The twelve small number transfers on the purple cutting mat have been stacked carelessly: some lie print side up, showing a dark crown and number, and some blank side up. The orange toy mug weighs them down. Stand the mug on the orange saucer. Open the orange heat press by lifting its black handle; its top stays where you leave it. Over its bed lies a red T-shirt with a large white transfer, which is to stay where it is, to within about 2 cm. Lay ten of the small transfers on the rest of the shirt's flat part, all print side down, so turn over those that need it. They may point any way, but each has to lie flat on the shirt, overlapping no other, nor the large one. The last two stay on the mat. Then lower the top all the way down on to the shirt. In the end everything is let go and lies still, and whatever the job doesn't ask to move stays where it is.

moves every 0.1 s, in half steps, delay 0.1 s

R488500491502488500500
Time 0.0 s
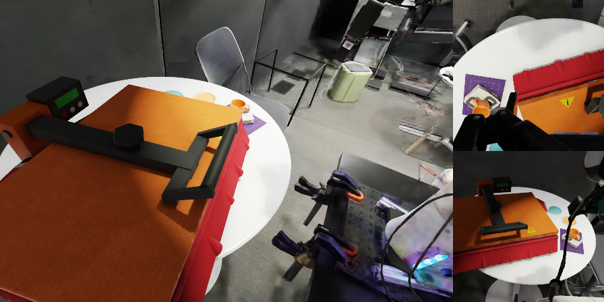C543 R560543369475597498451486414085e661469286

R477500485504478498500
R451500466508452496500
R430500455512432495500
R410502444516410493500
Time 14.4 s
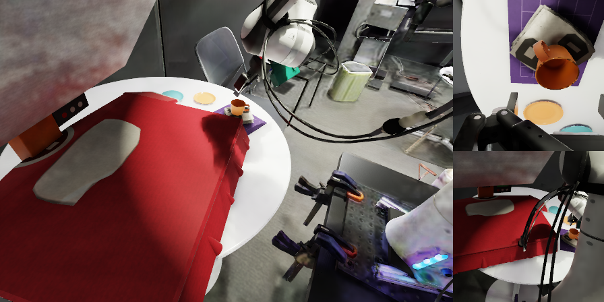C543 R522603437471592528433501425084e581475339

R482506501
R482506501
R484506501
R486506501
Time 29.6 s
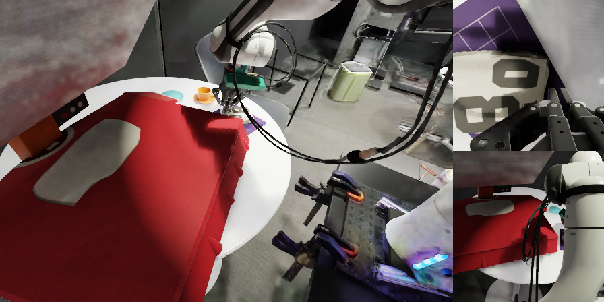C543 R505623433484599496404483476005e565496348

R498498504
hold
hold
hold
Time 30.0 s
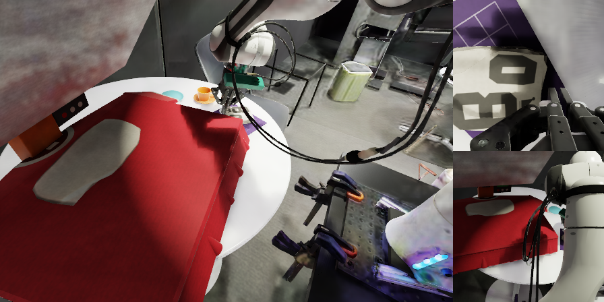C543 R505623434483598496404483476005e565496348

R502500496
R500500496
R500500496
hold
hold
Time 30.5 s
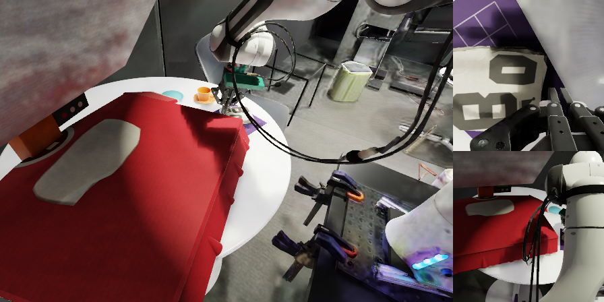C543 R505623433483598496405483476005e566496348

hold
R502500498500500500540
R502500498500500500540
R502500498500500500540
R502500498500500500540
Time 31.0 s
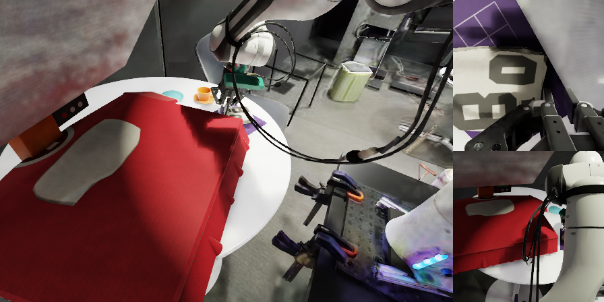C543 R505623433483598496405483476024e566496348

R502500498500500500540
R502500498500500500533
R502500498500500500525
R502500498500500500516
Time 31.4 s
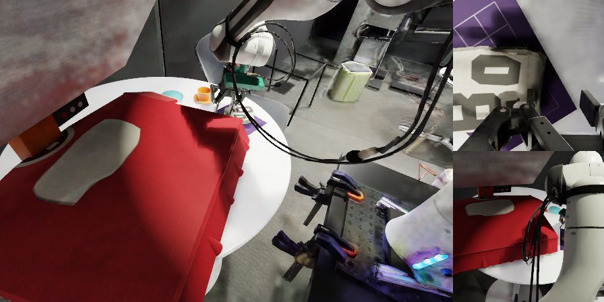C543 R505623433483598496405483476059e566496348

R502500498500500500507
hold
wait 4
R504486500500496500500
R508476500500494500500
